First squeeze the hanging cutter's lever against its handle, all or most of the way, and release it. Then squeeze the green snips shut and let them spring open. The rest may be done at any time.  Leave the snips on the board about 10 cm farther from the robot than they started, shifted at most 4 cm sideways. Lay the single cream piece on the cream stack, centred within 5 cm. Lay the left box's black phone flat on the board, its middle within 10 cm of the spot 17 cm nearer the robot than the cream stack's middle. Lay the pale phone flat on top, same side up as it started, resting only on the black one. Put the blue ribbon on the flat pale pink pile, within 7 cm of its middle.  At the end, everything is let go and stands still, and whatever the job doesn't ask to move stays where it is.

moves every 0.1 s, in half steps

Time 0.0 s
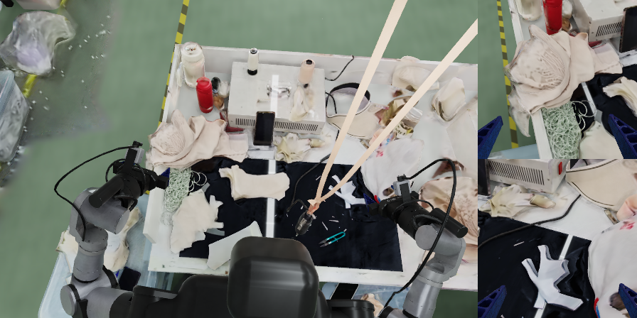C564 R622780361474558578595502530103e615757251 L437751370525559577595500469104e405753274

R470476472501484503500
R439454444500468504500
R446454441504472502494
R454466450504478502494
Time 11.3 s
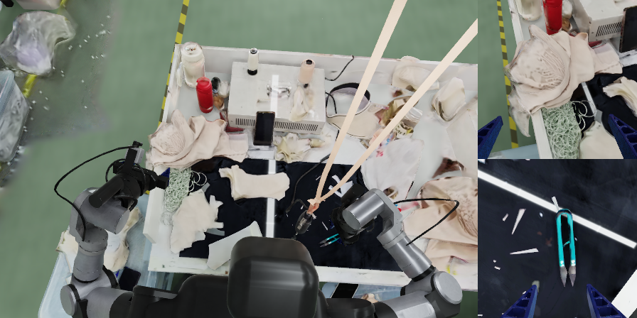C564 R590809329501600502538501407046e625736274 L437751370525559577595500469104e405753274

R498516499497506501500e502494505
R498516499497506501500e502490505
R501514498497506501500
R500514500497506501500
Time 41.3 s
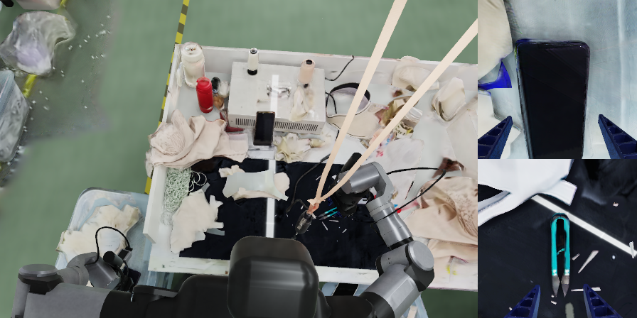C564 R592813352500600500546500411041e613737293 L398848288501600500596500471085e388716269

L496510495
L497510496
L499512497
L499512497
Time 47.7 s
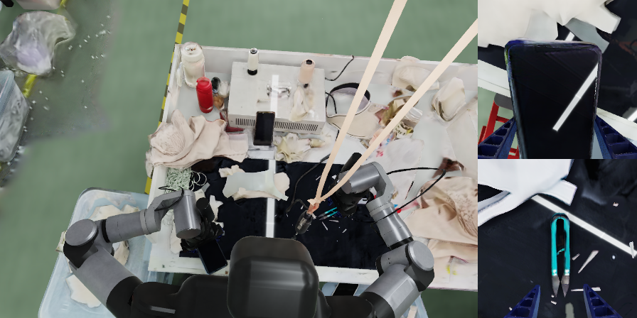C564 R592813352500600500546500411041e613737293 L480802317512599495588492546074e409733303

L565512531502494505490
L542508523502496505490
L541510525502494505490
L550516530502492505490e559502539
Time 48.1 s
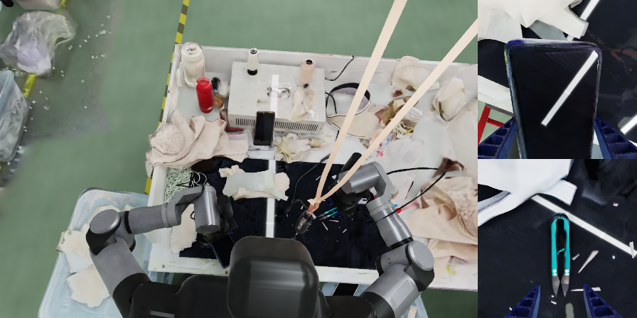C564 R592813352500600500546500411041e613737293 L491804322508600496586495550074e421737311

L560518535503492506490e568498542
L537512527503496506490
L539516524502496505490
L546526532502492505490
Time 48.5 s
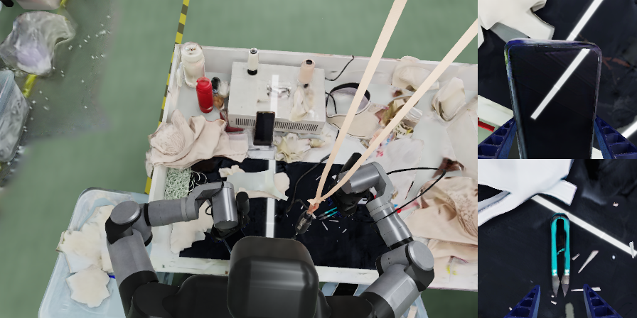C564 R592813352500600500546500411041e613737293 L500807328505600498584497554074e433738317

L556528535502490505490
L534520525502492505490e549490520
L527526517500496504490e536492513
L522534519500496504490
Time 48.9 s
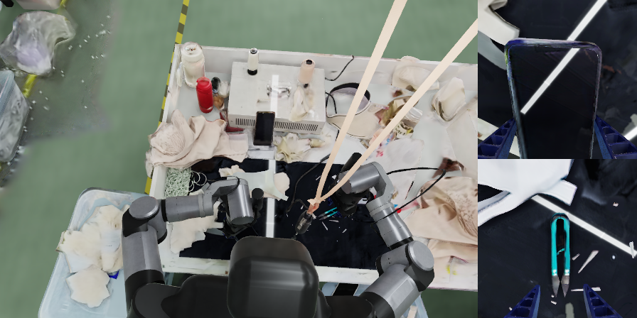C564 R592813352500600500546500411041e613737293 L508813333502600499582499558074e443738319

L522534514
L516526513501496503490
L514522512
L510518510
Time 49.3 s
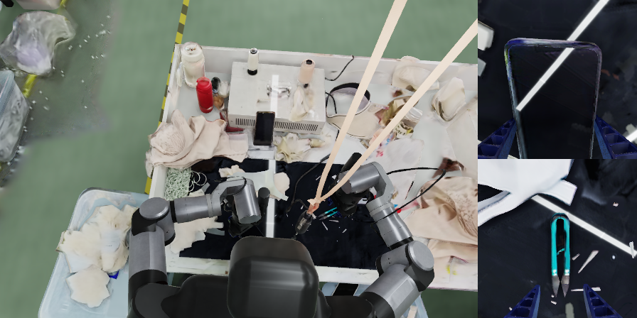C564 R592813352500600500546500411041e613737293 L512818335501600499581500559074e448740319

L508514507502498501490
L505508503
L502508501
L499510502
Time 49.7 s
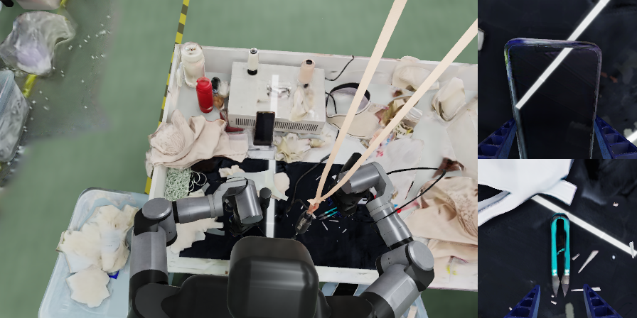C564 R592813352500600500546500411041e613737293 L513820336501600500580500560074e450741319

L500510500
L500510500
L500512500
L500510500
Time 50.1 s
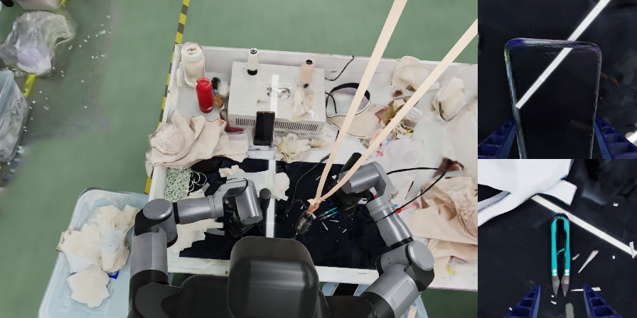C564 R592813352500600500546500411041e613737293 L513822336500600500580500560074e450742319

L501506498
hold
hold
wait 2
L500500500499500502520
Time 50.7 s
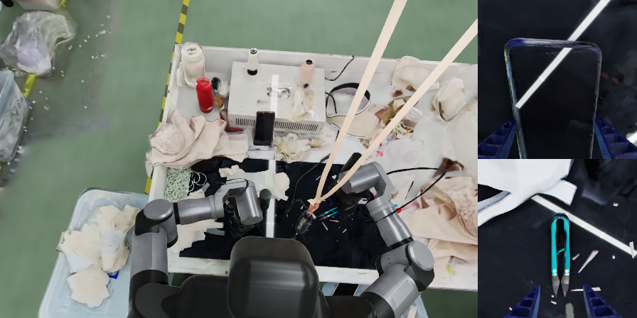C564 R592813352500600500546500411041e613737293 L513823336500600500580500560074e450742319

L500500500500500500520
L498500499500500500517
L498500499
hold
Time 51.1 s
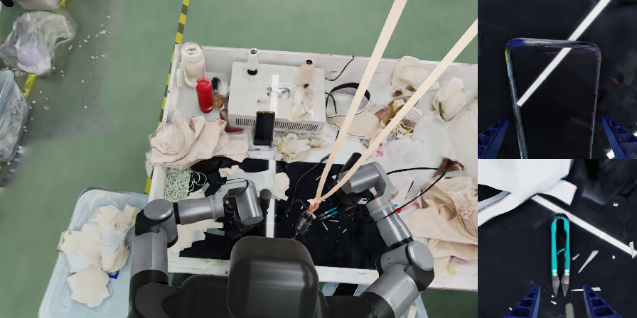C564 R592813352500600500546500411041e613737293 L513822336500600500580500560092e450741319

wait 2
L489472496500496500500
L477446492500494500500
L477430492502494501500
L488454493
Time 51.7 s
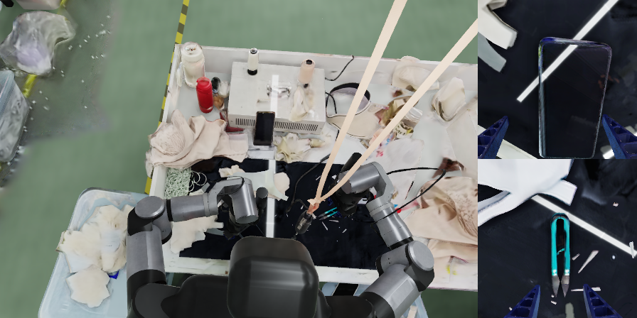C564 R592813352500600500546500411041e613737293 L509813334499600500577501563092e445738320

L475470487503492499500
L452472476500482500500
L442470468499480502500
Re504488505 L464480478500488500500e460474499
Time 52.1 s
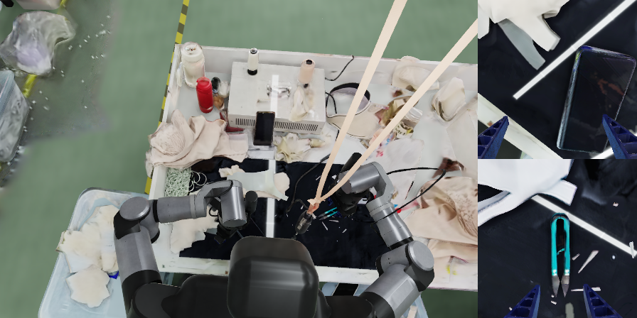C564 R592813352500600500546500411041e613737293 L500808330498600500569501572092e435736318

Re504486505 L463490475500488500500e456474497
L446492473502482501500
L436494463501480503500
L460494473500486500500
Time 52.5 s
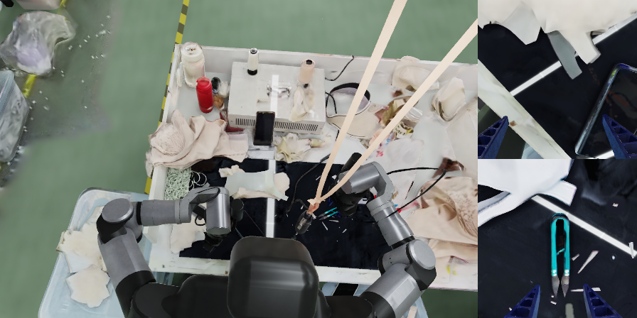C564 R592813352500600500546500411041e614735294 L489806324497600500559502581092e425732315

L461496476500486500491
L447500471501480503491e449480477
L437502465501478503494e441476470
L458500477500486500500
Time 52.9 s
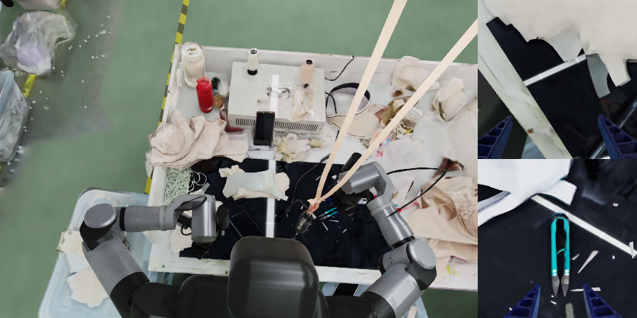C564 R592813352500600500546500411041e615735292 L479806319495600500547502588084e415729310

R505500473503494499500 L456504476500486500491
R512502445508488498500 L446506473500480500491
R514506428508486498500 L437508465499476502495
R506504451505490498500 L460504478500484500500
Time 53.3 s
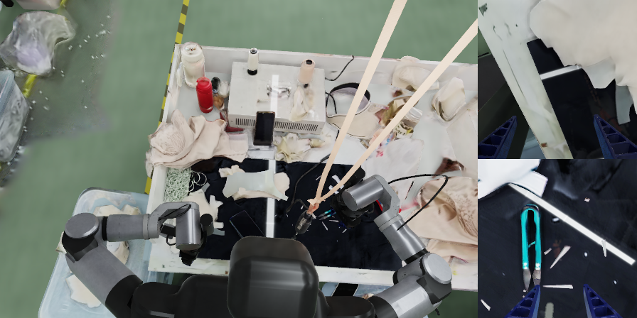C564 R594814343501600505552503414041e622733283 L468807314495600499534503594075e406726303

R505502453507490499500 L460506478500486500491
R508502443509488500500 L447510476500480500491
R514504428507486499500 L435512469500478500494
R508502452505490498500 L457508479500486500500
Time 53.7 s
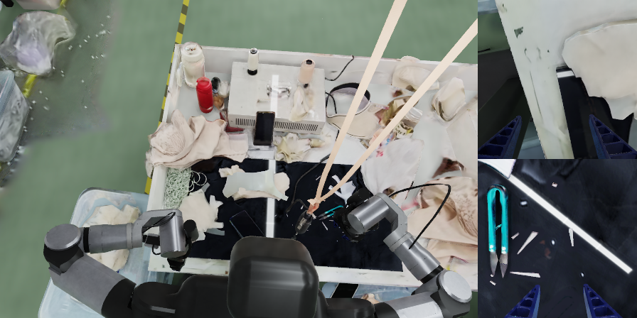C564 R596814332501599511558508419041e629729271 L457809309495600498521503598067e398720294

R508504452505490498500 L457510479500486500491
R509502441509488500500 L446514477501480498491
R512504427509486500500 L433516473500476500495
R507504449505490498500 L456510481500486500500
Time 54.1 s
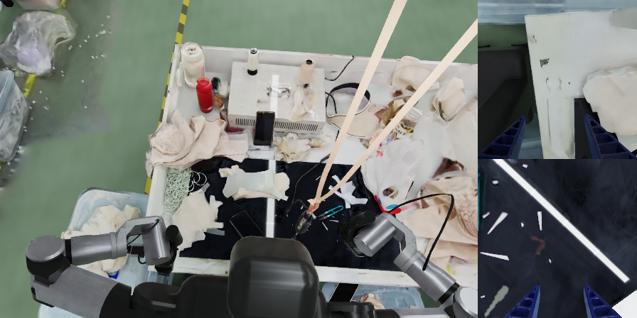C564 R598815321500599517565512425041e633720260 L446812305495600498508502600058e392713284

R507504449505490498500 L456514481500486500491e483476464
R508502443509486500500 L444518481500482500491e485466457
R512506424509486500500 L432522479499478502495
R506506447504490500500 L454514488500484500500
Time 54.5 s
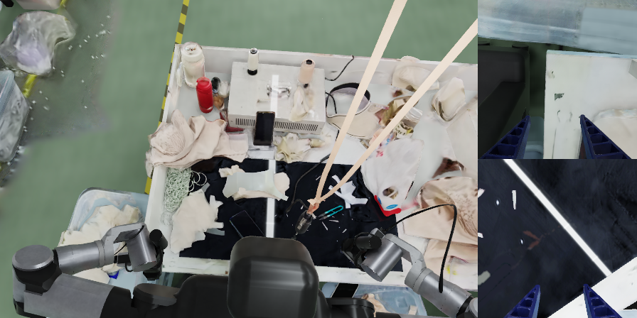C564 R600815310499597523571517431041e635707253 L436815301496600498495502600050e389706277

R503508445503490499500e499452481 L452516488500484500491
R507506442509488500500 L440520488501482498491
R506510421507486499500 L426526485500478500495
R504508443503490499500 L449518488499484502500
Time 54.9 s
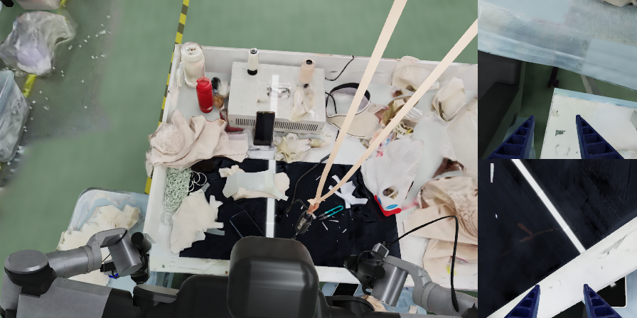C564 R602816299498596529576520438041e634696252 L425819299497600498483502598042e389700273

R497512443503490499510 L450518491499486502500
R499516443507488495510 L443522496501482498500
R496522420506488494505 L425528491502478501500
R497516443505494496500 L449520493502486501500
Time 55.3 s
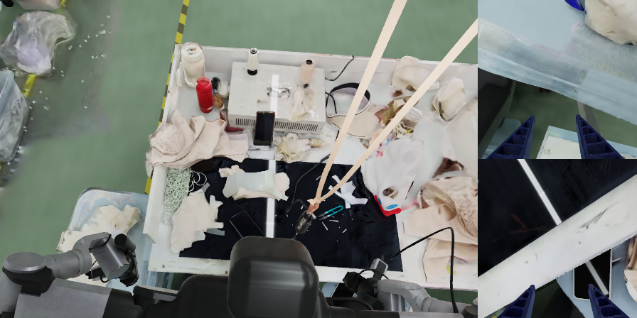C564 R602819288499594535581521446050e633695249 L414824298498600499471501596042e389698272

R493526451502496492515 L451520494500486500500
R488536455506496485515 L444526499501482498500
R481542447509500484509e479598363 L428532495500480500500
R484528466506500489500e478564403 L452522496500486500500
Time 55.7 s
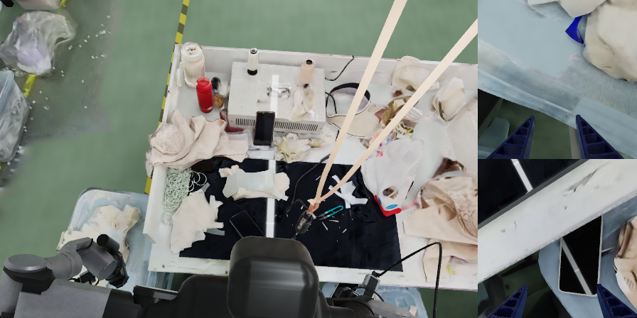C564 R600826279507592539585515450064e631710231 L403829298499600499460501592042e388699271

R489536478502506488513 L453526499501486503500
R487548491506504481513 L447534501503484499500
R477556488505506482508 L438538496500482500500
R484540491502504488500 L451526498499488502500
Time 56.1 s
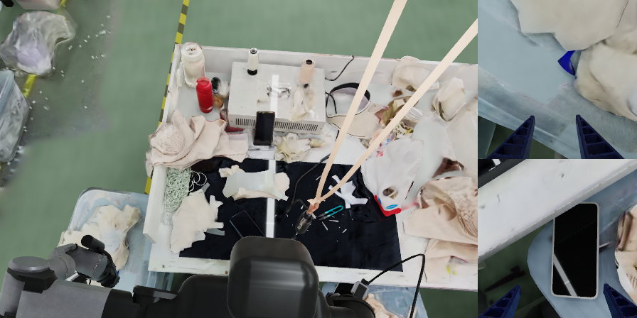C564 R597835277519589542585507447077e624727219 L393835297500600499451501587042e388704271

R493536501500504491500 L470528502500492500500
R501536507499504493500 L477532501502494501500
R500532509501502494500 L480530498502494501500
R502526508501502494500e476532489 L483524498
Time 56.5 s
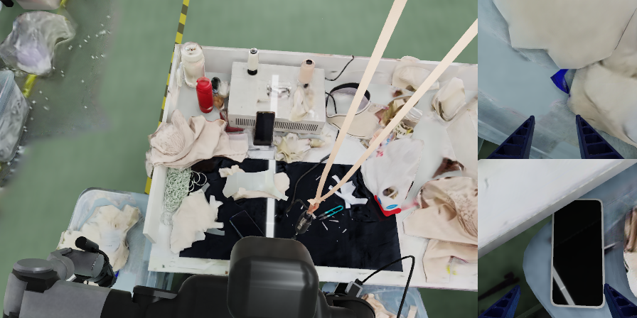C564 R596842278524588542584503446077e619736217 L389841297500600500447500585042e388709271

R501522503 L487518500500496500500
R504516505 L488514500
R503514506502502496500 L490512501
R500512504 L492510502500498500500
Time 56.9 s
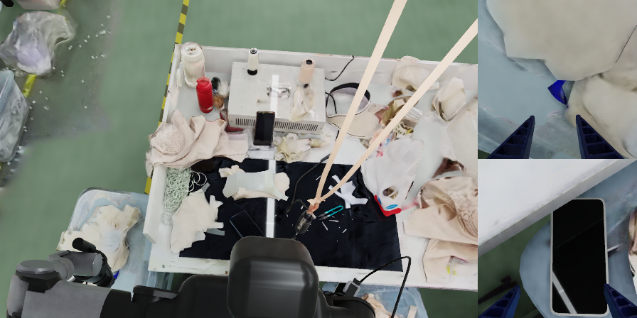C564 R596845279526587542583502444077e616740216 L387844297500600500446500584042e388712270

R499512502 L495510502
R501510503499500497500 L493510501500498500500e499514490
R501510503 L493510501e499514490
R500508500 L495506502
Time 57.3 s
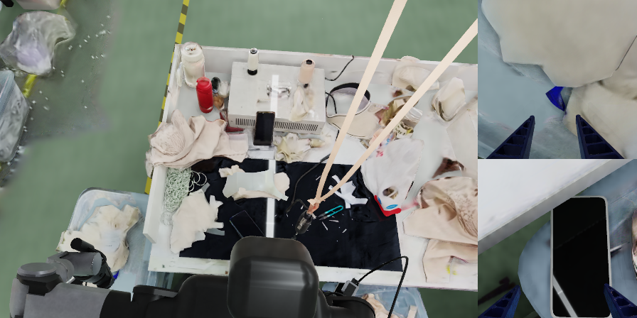C564 R596847280527587542583501444077e614742216 L386846297500600499445501583042e388715269

R500504500
hold
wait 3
R503504495
R505506491501502498500
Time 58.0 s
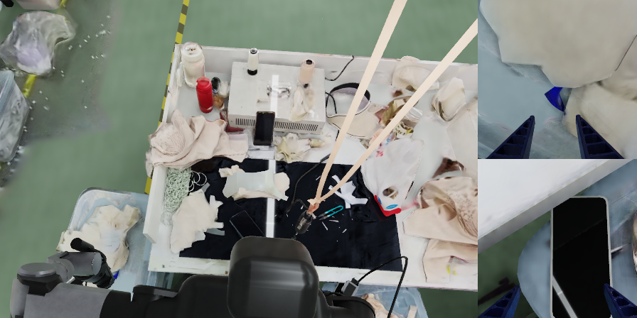C564 R597847280528586542583501444077e614743216 L386846297500600500445500583042e388715269

R505506487
R503506486
R505506487
R505506487
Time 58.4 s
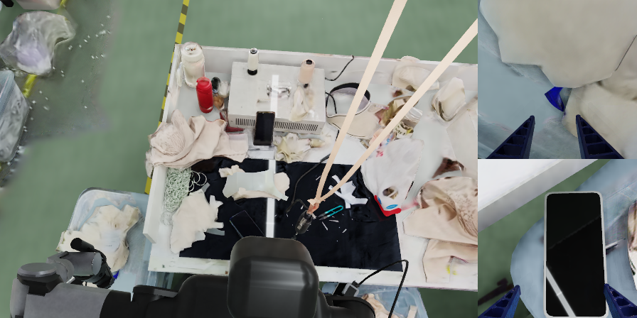C564 R597848278528586542583501444077e613742215 L386846297500600500445500583042e388715269

R505508487498502499500
R506508485
R505506487
R505508487499502502500
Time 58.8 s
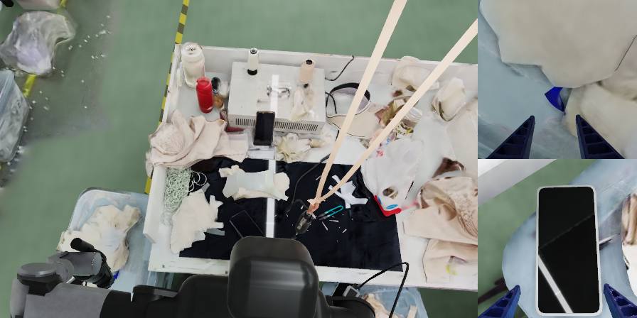C564 R598850276528586541582500443077e613742214 L386846297500600500445500583042e388715269

R506510489
R507506492
R506506497
R506510501
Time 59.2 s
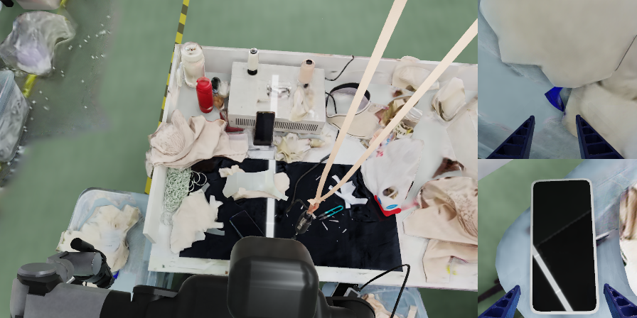C564 R599852274528587541582500443077e613742214 L386846297500600500445500583042e388715269

R506510501
R504508505
R505510507
R505510507
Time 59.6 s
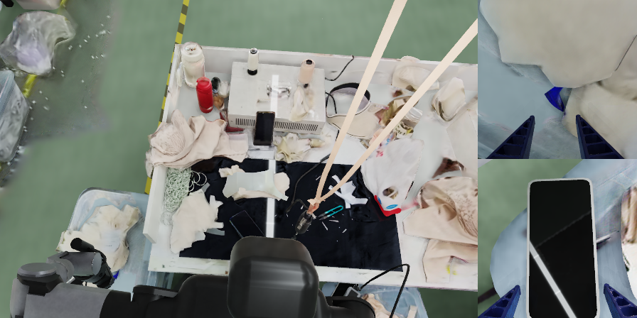C564 R600854275528587541582500443077e612743215 L386846297500600500445500583042e388715269

R504510505
R504510505
R503510506
R503510506
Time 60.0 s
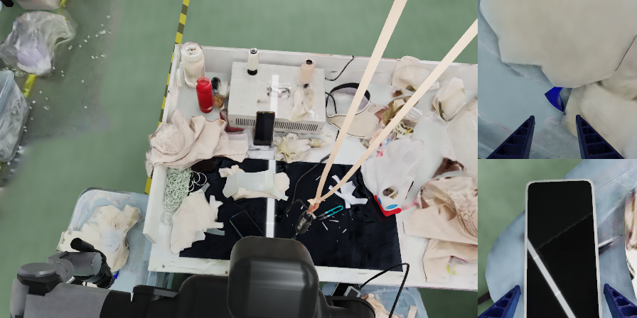C564 R600856276528587541582500442077e612745216 L386846297500600500445500583042e388715269

R504512505
R504510505
R504506502
Re493504496
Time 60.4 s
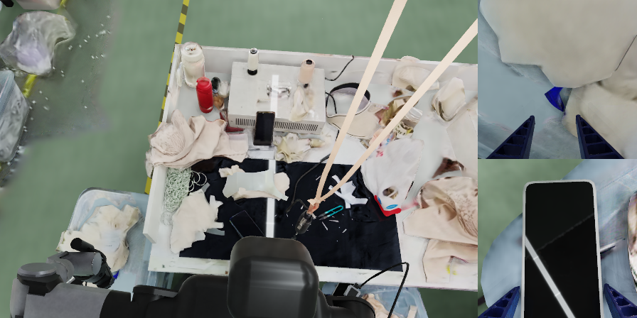C564 R601857277528587541582500443077e612746216 L386846297500600500445500583042e388715269

Re492504493
hold
hold
hold
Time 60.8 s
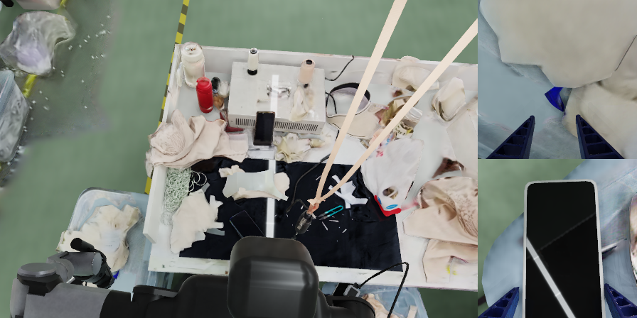C564 R601857277528587541582501443077e611746216 L386846297500600500445500583042e388715269

R501500498500502500460
R500500500500502500460
R500500500500502500460
R500500500500500500460
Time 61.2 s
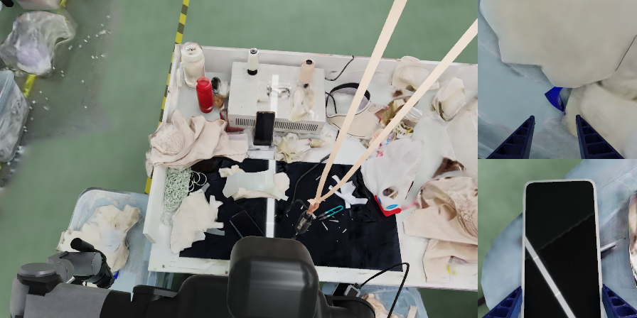C564 R601857277529587541581501442070e611746215 L386846297500600500445500583042e388715269

R500500500500500500460
R495476493
R490452485
R492464493
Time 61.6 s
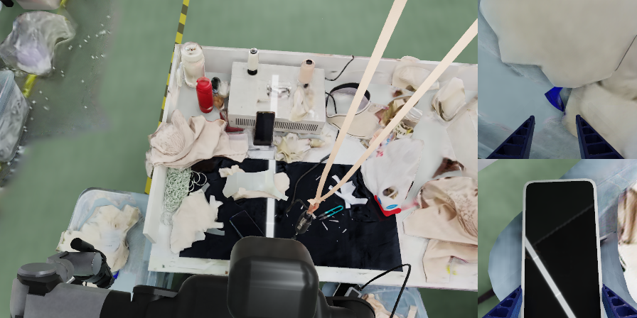C564 R600852275529587540581500442070e612743213 L386846297500600500445500583042e388715269

R496486503
R503496504
R503498504
R503498504
R501498503
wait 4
R480494478502486501490
R463490455503474504490
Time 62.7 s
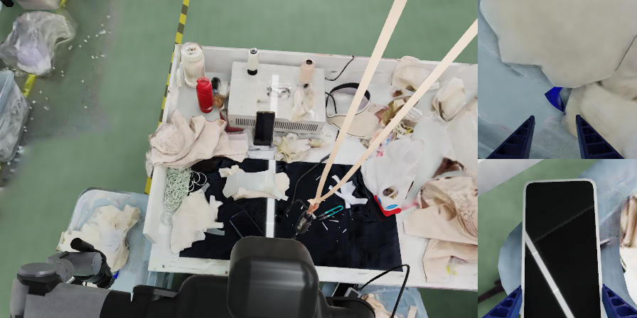C564 R598850274526586544585502448070e612740212 L386846297500600500445500583042e388715269

R461496447500478504490
R462490452503476504490
R454482450504470505490
R463488450500478504490
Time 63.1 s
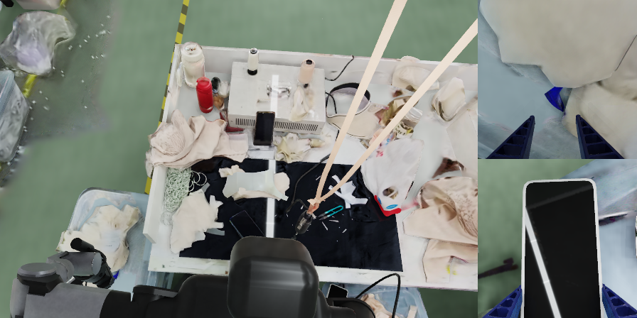C564 R590847265514585551594505465070e612732206 L386846297500600500445500583042e388715269

R463482459501478503490
R454470463505470503490
R462480466503480504490e488468475
R463474473504478505490e491466479
